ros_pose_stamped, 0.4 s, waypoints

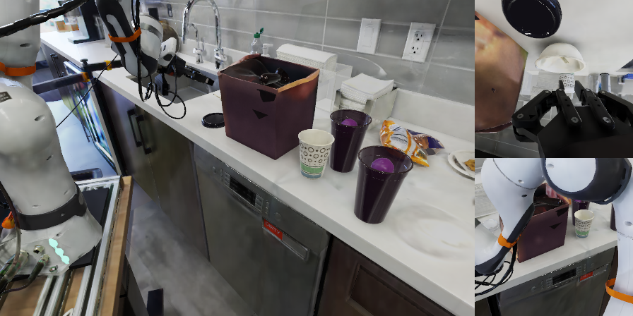R 415 514 131, 84 12 -54, -19 98 -8, 27. Camera 300 -537 478, 16 82 -55, 97 -22 -4
pose: {position: {x: 0.4147, y: 0.5138, z: 0.1312}, orientation: {x: -0.106, y: 0.870, z: 0.011, w: 0.482}}
gripper: {position: 0.0270}

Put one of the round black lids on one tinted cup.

pose: {position: {x: 0.3866, y: 0.4822, z: 0.1454}, orientation: {x: -0.225, y: 0.926, z: 0.005, w: 0.305}}
